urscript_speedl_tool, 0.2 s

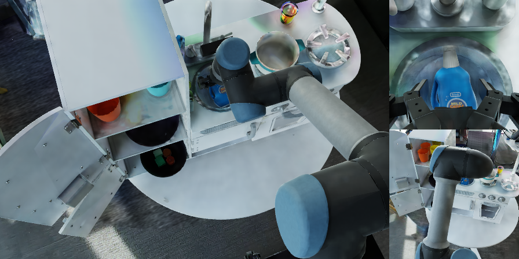R 73 1119 490, -6 98 18, 95 0 31, 70. Camera 1119, 0 96 29, 100 0 0

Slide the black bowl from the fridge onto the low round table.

speedl(in_tool([0.002, 0.002, -0.059, 0.00, 0.00, 0.00]), a=5)
rq_move(43)
